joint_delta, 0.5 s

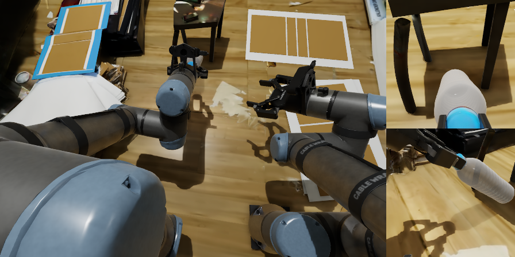R joints -87 -91 -147 11 137 -38, 411 -163 201, 43 75 -50, 87 -50 0, 87. L joints -99 -100 -138 19 93 -3, 531 48 172, 78 -7 -62, -9 -100 0, 31. Camera 80 -5 757, 34 5 -94, 5 -100 -3

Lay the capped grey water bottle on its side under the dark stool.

R500500500500500500501 L502427515557499501469
